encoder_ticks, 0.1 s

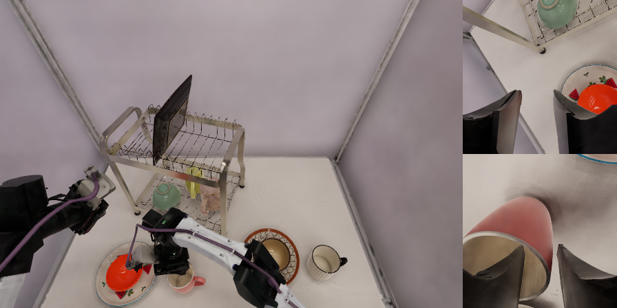R joints 60 138 130 -76 -19 -48, 201 116 78, -22 23 -95, 93 34 -13, 33. L joints 3 61 84 -58 17 42, 270 298 339, 77 -27 -58, -56 -73 -41, 32. Camera -51 -56 877, 69 1 -72, 1 -100 0
2732,3621,3526,1178,1833,1507,33,2085,2739,3005,1389,2245,2531,32

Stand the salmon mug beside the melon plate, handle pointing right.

2732,3651,3680,1026,1833,1507,33,2085,2739,3005,1389,2245,2531,33
